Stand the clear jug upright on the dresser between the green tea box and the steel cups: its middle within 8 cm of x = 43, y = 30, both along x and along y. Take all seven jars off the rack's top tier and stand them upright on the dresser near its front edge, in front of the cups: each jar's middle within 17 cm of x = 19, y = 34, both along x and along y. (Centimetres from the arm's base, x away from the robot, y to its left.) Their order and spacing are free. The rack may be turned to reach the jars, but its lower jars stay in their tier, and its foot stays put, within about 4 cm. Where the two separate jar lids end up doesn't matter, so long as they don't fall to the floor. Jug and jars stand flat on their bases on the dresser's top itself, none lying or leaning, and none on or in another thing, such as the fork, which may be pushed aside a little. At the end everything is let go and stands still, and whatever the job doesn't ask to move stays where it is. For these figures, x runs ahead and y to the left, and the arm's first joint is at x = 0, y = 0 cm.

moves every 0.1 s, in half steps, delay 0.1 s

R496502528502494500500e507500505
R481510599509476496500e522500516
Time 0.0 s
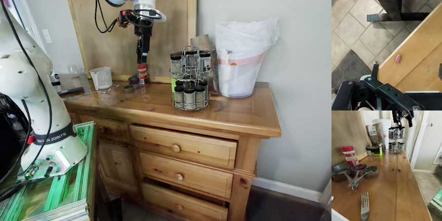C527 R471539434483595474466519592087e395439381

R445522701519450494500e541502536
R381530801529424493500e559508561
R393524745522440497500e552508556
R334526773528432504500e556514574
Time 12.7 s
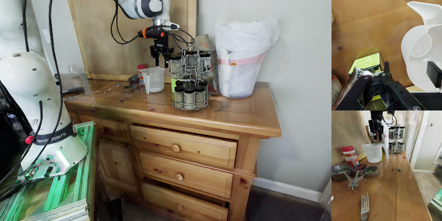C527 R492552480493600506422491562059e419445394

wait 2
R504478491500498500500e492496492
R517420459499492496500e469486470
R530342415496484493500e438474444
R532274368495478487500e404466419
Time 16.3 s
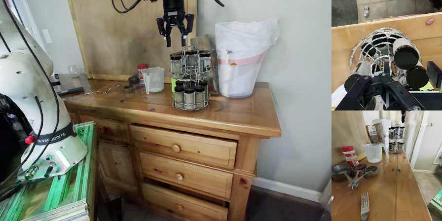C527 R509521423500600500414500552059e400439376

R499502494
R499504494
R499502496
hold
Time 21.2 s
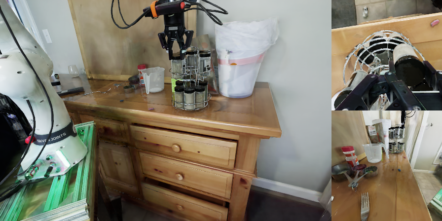C527 R509532422500600500415500553045e401439376

R498356498
R496334499
R466342512
R438358526
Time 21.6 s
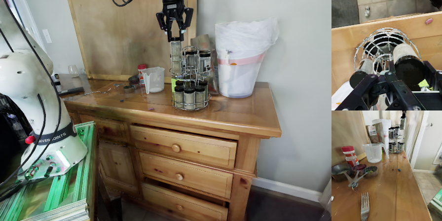C527 R509510422501600500415501553045e397439375

R443410529
R459456528
R478490519
R491508514
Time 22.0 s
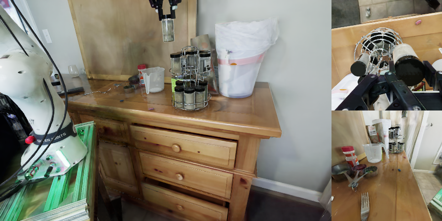C527 R502497424503600499415502553045e393439373

R494510512
R495510513
R495508513
R497504513
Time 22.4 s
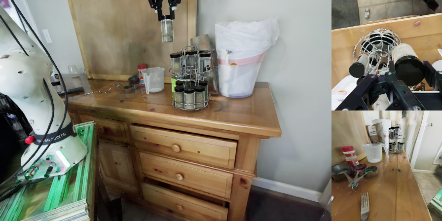C527 R502499424501600499415502553045e393439374

R496500511
R497496507
R499494504
R500496502
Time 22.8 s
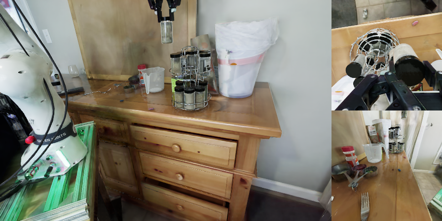C527 R501499425500600500415500553045e394439374

hold
hold
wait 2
R485514532502496500490e498500500
R438554615502486500490e493500504
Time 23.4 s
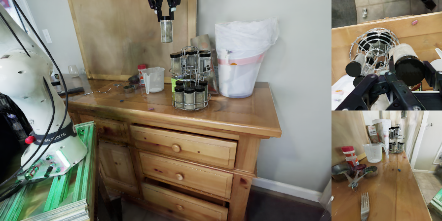C527 R501499426500600500415500552045e394439374

R356610717504472499490e483500508
R372604687502474498490e483500506
R287650720502466498490e472502504
R346610635503478497490e475502497
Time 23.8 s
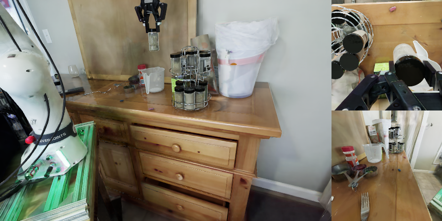C527 R483510454498600501409497541045e394439376

R253654650503470497490e463502492
R322612591503480497490e469502489
R228658586501472496490e459504483
R307614544503480495490e467504481
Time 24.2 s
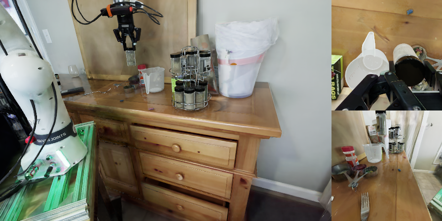C527 R445532480495600500404496526045e390440377

R241650517503474493490e459504474
R326608494503482493490e468504474
R293630463502480491490e464504467
R305626437504480491490e465506463
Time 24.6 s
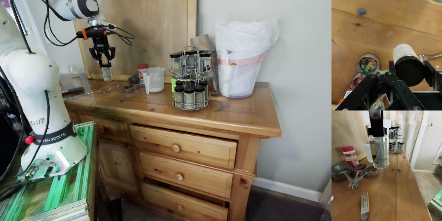C527 R408551484496600499401496514045e387440376

R343608431504484491490e469506462
R415570443504490491490e476504464
R482532465506496492490
R519508485507500494490
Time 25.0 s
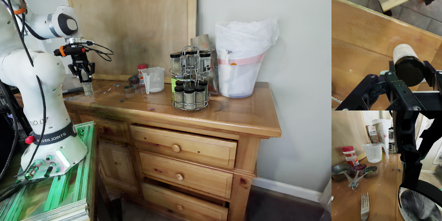C527 R385564476498600497400498506045e385440375

R527502492507502494490
R525502492507502494490
R524502490505502495490
R522502489505500495490
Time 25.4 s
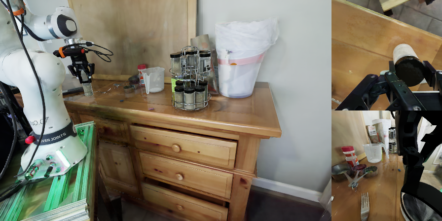C527 R386564476498600499400499507045e384440373

R516500490
R509500494
R503500497
hold
